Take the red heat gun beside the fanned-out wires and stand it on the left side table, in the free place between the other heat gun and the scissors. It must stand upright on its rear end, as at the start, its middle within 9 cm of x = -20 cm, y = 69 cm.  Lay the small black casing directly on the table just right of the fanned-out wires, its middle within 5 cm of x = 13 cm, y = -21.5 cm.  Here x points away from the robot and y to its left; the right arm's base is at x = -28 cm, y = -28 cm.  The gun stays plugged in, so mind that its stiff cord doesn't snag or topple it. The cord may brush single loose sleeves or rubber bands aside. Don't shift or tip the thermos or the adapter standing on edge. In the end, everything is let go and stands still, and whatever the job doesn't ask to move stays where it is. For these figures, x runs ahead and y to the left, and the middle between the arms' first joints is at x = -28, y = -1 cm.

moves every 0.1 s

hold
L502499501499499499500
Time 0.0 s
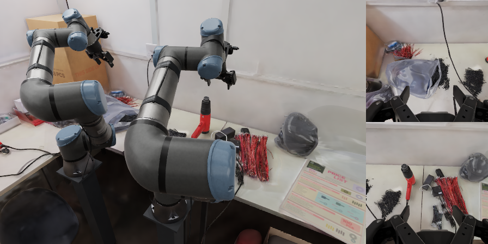C533 R544601474522586545590500456088 L398600548520587546590502456088

L504498503498498498500
L507496506497496497500
L510494509495494496500
L513493511494493494500
L517492514492491493500
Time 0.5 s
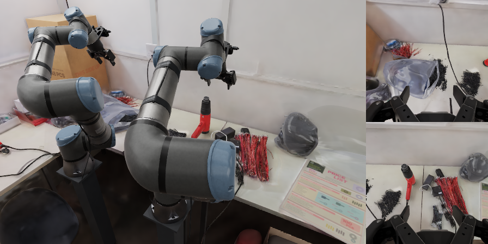C533 R544601474522586545590500456088 L400599550521588543592498460088

L521492516491489492500
L526492519489488492500
L530492521488486491500
L535493524487485491500
L540494526486483491500
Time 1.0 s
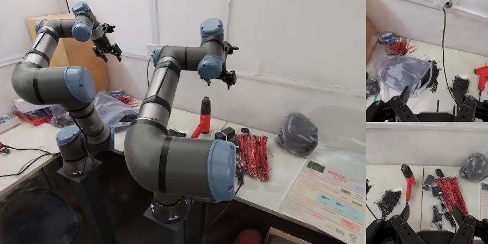C533 R544601474522586545590500456088 L408597556524590536595486473088

L545496527485482492500
L551498528484481493500
L557500528484480493500
L563503528483479494500
L569506527483478495500
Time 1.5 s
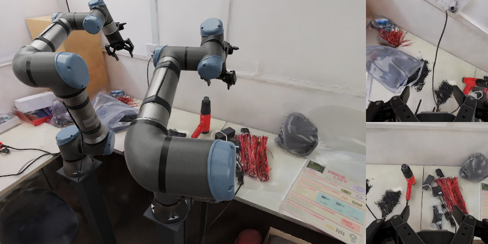C533 R544601474522586545590500456088 L422596563525593527597476493088

L575510525483477496500
L581514522483476498500
L587518519483476499500
L592521514484476500500
L596525510485475501500
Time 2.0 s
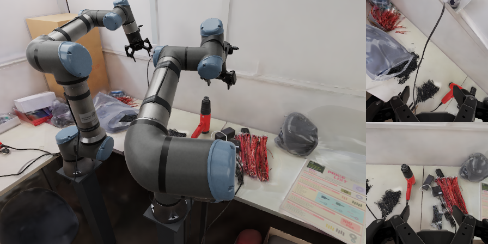C533 R544601474522586545590500456088 L448600571522596515594474524088

L600529504485475502500
L602533499486475503500
L604536493487475504500
L604539486489476505500
L603541480490476506500
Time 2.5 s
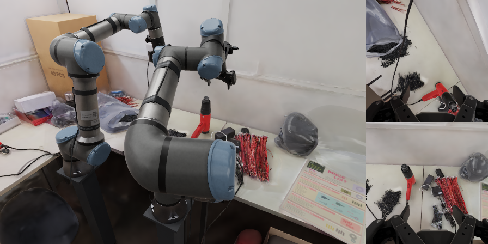C533 R544601474522586545590500456088 L478610570517598506585482550088

L601543475491477507500
L599545470492478507500
L595546465494478507500
L590546462495479507500
L584546459496480507500
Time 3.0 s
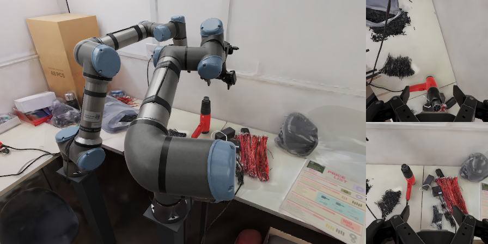C533 R544601474522586545590500456088 L505622562510600502573492568088

L578544458497482506500
L571542457498483506500
L564539458498485505500
L556536461499487505500
L548532464499489504500
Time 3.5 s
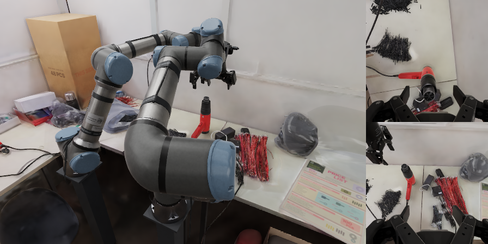C533 R544601474522586545590500456088 L528635549503600500559498581088

L539528469500490504500
L531522475500492503500
L522516482500494502500
L514511489500497502500
L508506494
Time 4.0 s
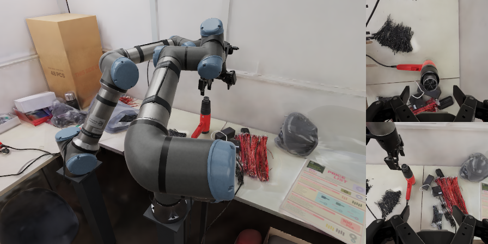C533 R544601474522586545590500456088 L537641542500600500552500585088

L504504497
L502502499
hold
hold
hold
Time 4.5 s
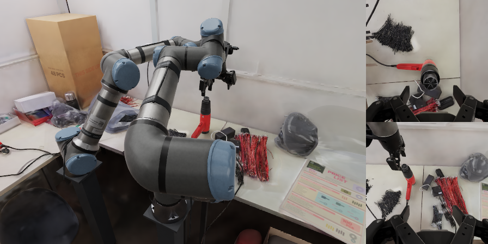C533 R544601474522586545590500456088 L537642541499600500552500585088

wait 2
L500506500
L500512500
L500518500
L500522500
L500523500
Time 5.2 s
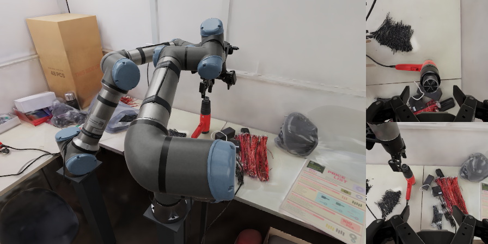C533 R544601474522586545590500456088 L538646541499600500552501585088

L500520500
L500520500
L500521499
L500522499
L500522499
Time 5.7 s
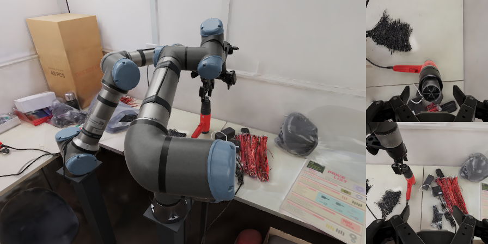C533 R544601474522586545590500456088 L538652541499600500552501585088

L500521500
L500520500
L500516500
L500515500
L500514500
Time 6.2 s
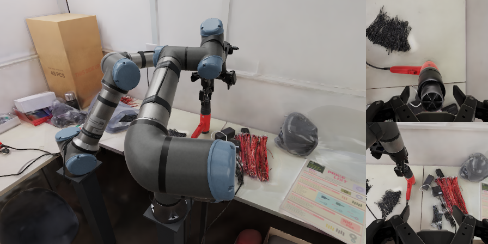C533 R544601474522586545590500456088 L538658541499600500552500585088

L500511500500500500460
L500509500500500500460
L500506500500500500460
L500504500
L500502500500500500460
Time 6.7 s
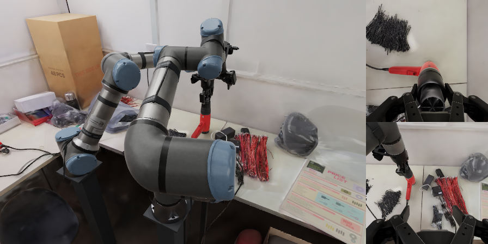C533 R544601474522586545590500456088 L538660541499600500552500585058

L500502500500500499460
L500501500500500500460
L499501500500500500460
L499498500500500500460
L499495500
L499489500
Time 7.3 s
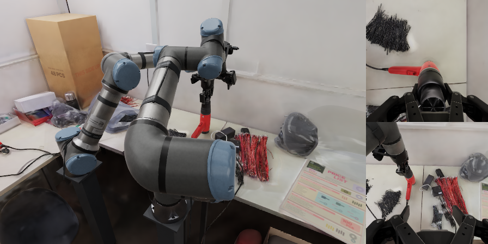C533 R544601474522586545590500456088 L538660541499600500552500585056

L499483500
L500478500
L500476500
L500480500
L500484500
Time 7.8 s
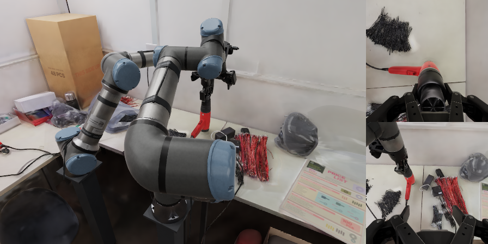C533 R544601474522586545590500456088 L537656541499600500552501585056

L500489500
L500492500
L500494500
L500494500
L500495500
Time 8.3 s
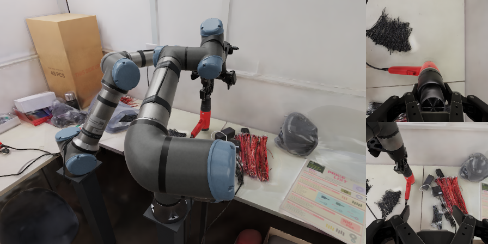C533 R544601474522586545590500456088 L537654541499600500552501585056

L500496500
L500498500
hold
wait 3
L495495500499499500490
L481479497499496500490
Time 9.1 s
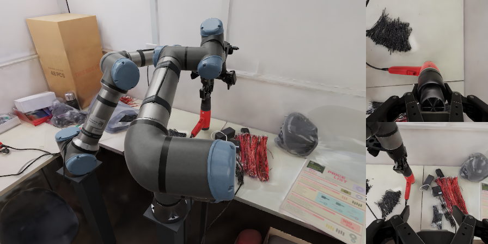C533 R544601474522586545590500456088 L537653541500600500552500585056

L458456492499492500490
L431432484500488500490
L404412474500484500490
L418428477500487500490
L402423468500484500490
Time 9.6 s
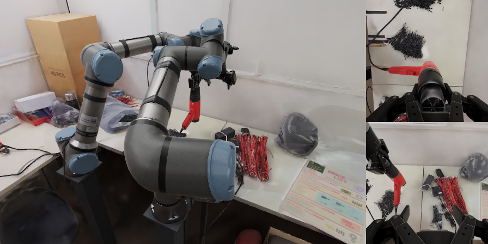C533 R544601474522586545590500456088 L518633536500600500542500591056

L390424458500483500490
L410441464500486500490
L399442454500484500490
L396448448500484500490
L418462457499487501490
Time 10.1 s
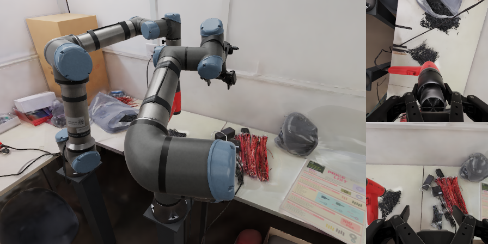C533 R544601474522586545590500456088 L491615526500600500528500596056

L418467454499487501490
L427475457499488501490
L440482463500490500490
L457489473500493500490
L474495483500496500490
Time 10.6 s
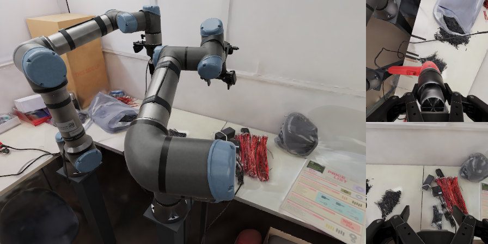C533 R544601474522586545590500456088 L468605512500600500515500599056

L486498491
L493500496
L497501498
L498501499
hold
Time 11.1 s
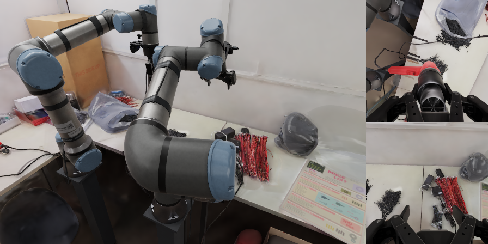C533 R544601474522586545590500456088 L465605510500600500514500599056

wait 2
L499501503
L495501511500498500490
L487502524500495500490
L477503539500492500490
L465504554500489500490
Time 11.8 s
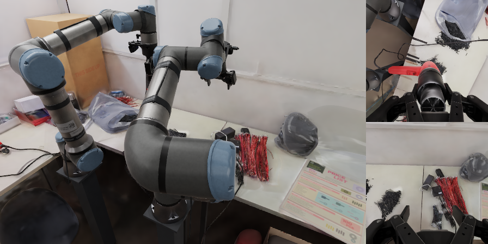C533 R544601474522586545590500456088 L463605514500600500512500599056

L452505568500486500490
L438506579500483500490
L422507586500480500490
L406508591500477500490
L423506570500482500490
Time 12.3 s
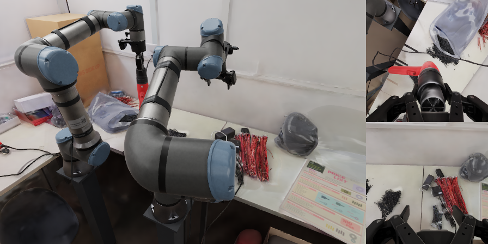C533 R544601474522586545590500456088 L443608539500600499492501600056

L410507569501480500490
L396508567501479500490
L415506552501483500490
L397507552501480500490
L380508548500478500490
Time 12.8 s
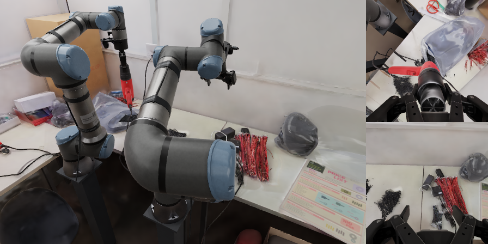C533 R544601474522586545590500456088 L415610557500600499472501596056

L401506537500482500490
L383507533500479500490
L369508525500477500490
L393507517501481500490
L378508509501479500490
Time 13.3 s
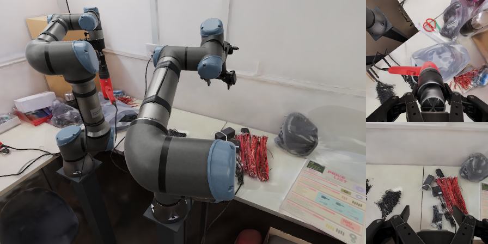C533 R544601474522586545590500456088 L380612567500600499451501587056

L368508499501477500490
L394507496501482500490
L383507486500479500490
L377508475500478500490
L402506478500483500490
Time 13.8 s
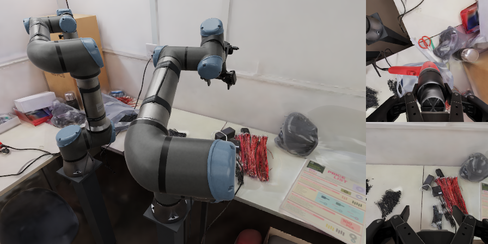C533 R544601474522586545590500456088 L344615564500600499434501575056

L395507468500481500490
L394507458500480500490
L390508448501479500490
L392508441501478500490
L400507438501480500490
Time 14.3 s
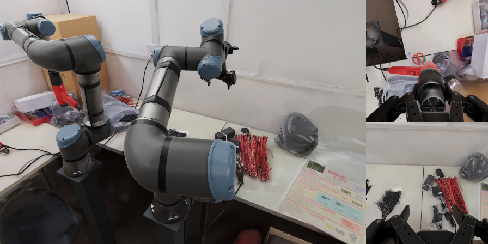C533 R544601474522586545590500456088 L312617552501600499419501559056

L414506439500482501490
L429505444500484501490
L445504453500487501490
L460503465500491500490
L475502477500494500490
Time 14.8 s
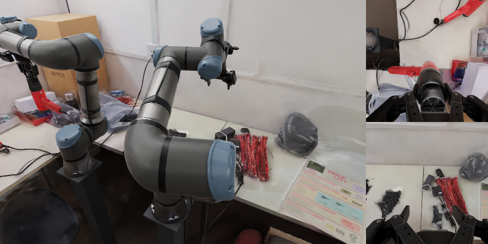C533 R544601474522586545590500456088 L292619536500600499411501546056

L485501487500497500490
L492501494
L496500497
L498500499
hold
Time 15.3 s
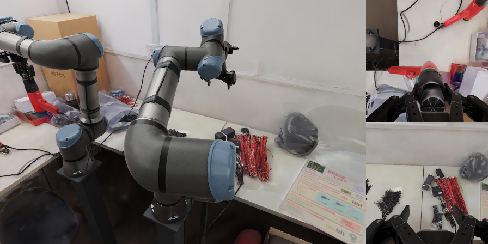C533 R544601474522586545590500456088 L289619533501600499410501544056

hold
hold
hold
hold
hold
L491510499500498500490
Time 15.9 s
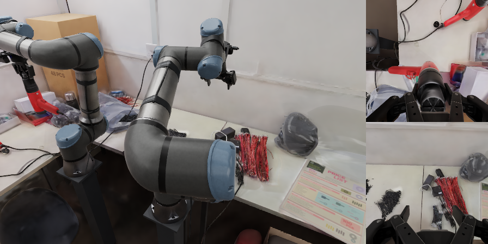C533 R544601474522586545590500456088 L289619533500600500410501544056

L471537494500492500490
L449571484500485500490
L433601472500479500490
L444587474500482500490
L448591469500481500490
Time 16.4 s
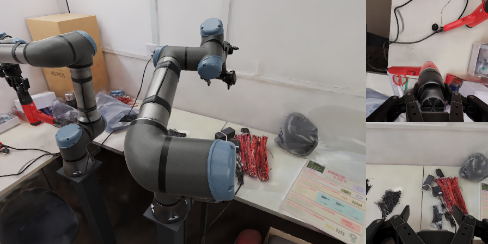C533 R544601474522586545590500456088 L277636530500600500405500532056

L461575472500484500490
L473554478500488500490
L484535485500492500490
L492519492500496500490
L496510496
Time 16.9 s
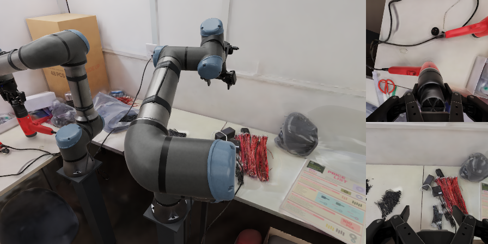C533 R544601474522586545590500456088 L267654523500600500402500520056

L498505498
L499502499
hold
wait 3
L501503500
L501507500
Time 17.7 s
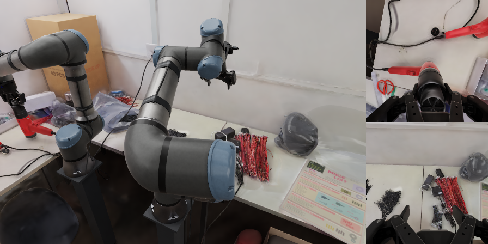C533 R544601474522586545590500456088 L267655523500600500402500519056

L501509500
L500510500
L500509500
L500507500
L500505500500500500532
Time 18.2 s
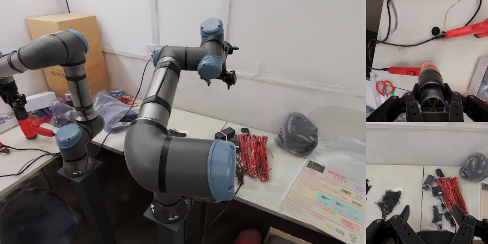C533 R544601474522586545590500456088 L267657522500600500402500519056

L500504500500500500532
L500503500500500500532
L500502500500500500532
L500496500500500500527
L500489500500500500511
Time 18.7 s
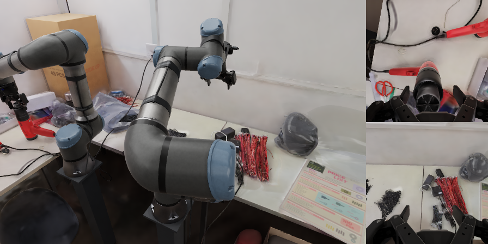C533 R544601474522586545590500456088 L267658522500600500402500519088

L500483500
L500478500
L500475500
L500474500
L500477500
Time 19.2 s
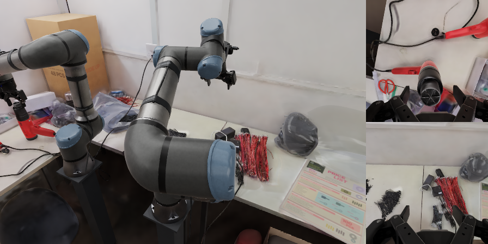C533 R544601474522586545590500456088 L267652522500600500402501519088

L500477500
L500476500
L500475500
L500474500
L500474500
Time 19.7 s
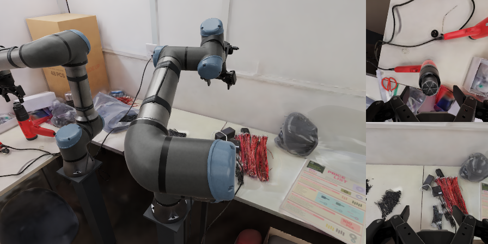C533 R544601474522586545590500456088 L267646523500600500402500519088

L500473500
L500477500
L500483500
L500488500
L500493500
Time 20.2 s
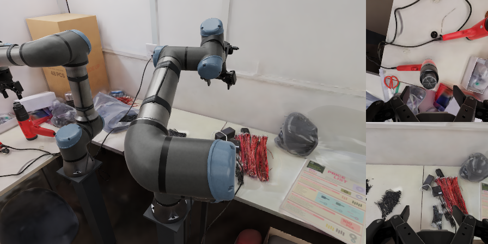C533 R544601474522586545590500456088 L267640523500600500402500519088

L500495500
L500497500
L501498500
hold
hold
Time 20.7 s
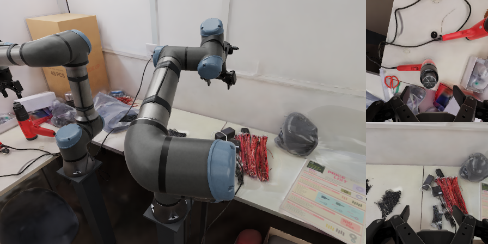C533 R544601474522586545590500456088 L267639523500600500402500519088

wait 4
R501501503
R504504513499499500500
R508509527498497500500
R515516545497495500500
R523525562497493500500
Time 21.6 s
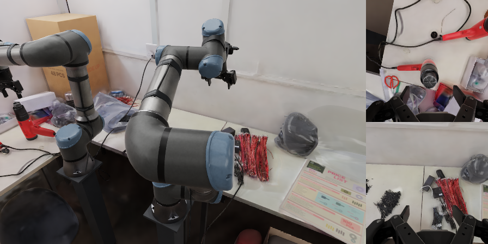C533 R545603479521587544591499458088 L267639523500600500402500519088

R533537578496491500500
R544551589496490500500
R555566596496489501500
R545556575497491501500
R553569574497490501500
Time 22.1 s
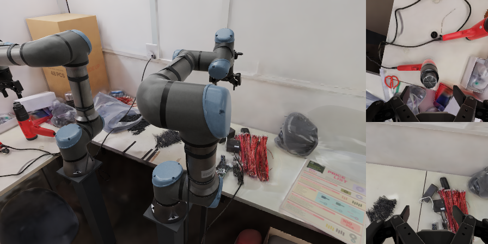C533 R558617504516589543594498467088 L267639523500600500402500519088

R561583572498489501500
R550568556498491501500
R559584556498490501500
R566598552499490501500
R554581540499492500500
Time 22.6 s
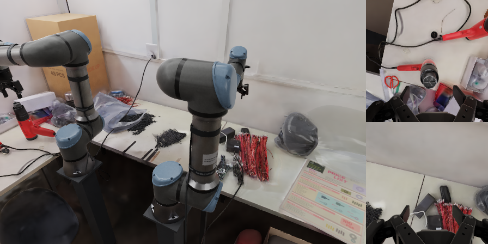C533 R575641523511590542597499477088 L267639523500600500402500519088

R559595537500491501500
R561604530500491501500
R564614525500490501500
R551591517501492500500
R547590510501493500500
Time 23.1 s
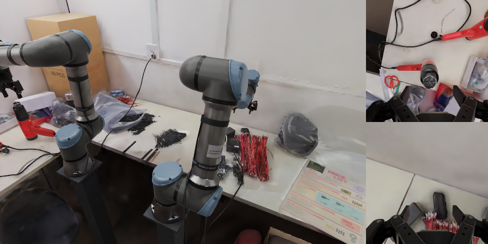C533 R592671532506590542599499486088 L267639523500600500402500519088

R541583505501494500500
R536576501501494500500
R528561500501495500500
R519541499501497500500
R512524499
